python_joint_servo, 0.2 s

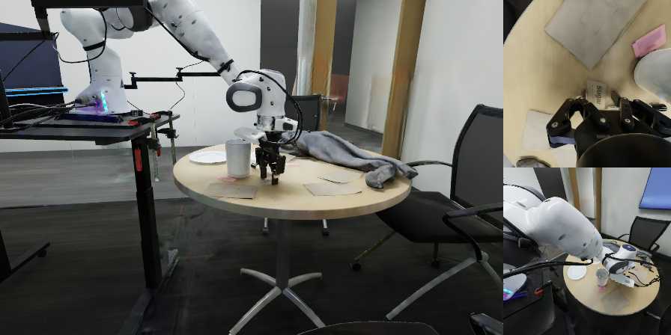R joints -41 74 23 -75 -35 142 -39, 636 -258 8, -1 1 -100, -55 84 2, 64. Camera 618 -1175 332, -4 95 -29, 100 4 0
arm.servo_j([-0.709, 1.294, 0.393, -1.304, -0.613, 2.483, -0.685])
arm.gripper.move(0.064)

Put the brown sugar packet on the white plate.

arm.servo_j([-0.688, 1.346, 0.381, -1.239, -0.620, 2.494, -0.691])
